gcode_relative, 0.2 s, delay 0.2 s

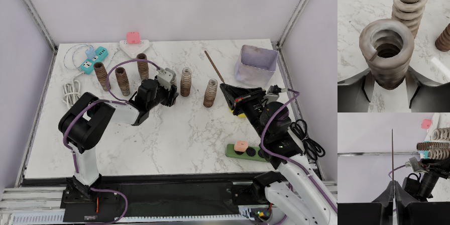R 272 -154 302, 92 38 -1, -1 -1 -100, 3. L 408 18 80, 75 -58 -32, -61 -79 2, 47. Camera -184 15 936, 49 1 -87, 2 -100 -1

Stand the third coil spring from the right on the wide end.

T1 G91 G1 X0.0 Y0.0 Z0.0 A0.0 B0.0 C0.0 S0.0
T2 G91 G1 X-2.6 Y1.8 Z-11.2 A1.0 B1.7 C0.0 S1.6
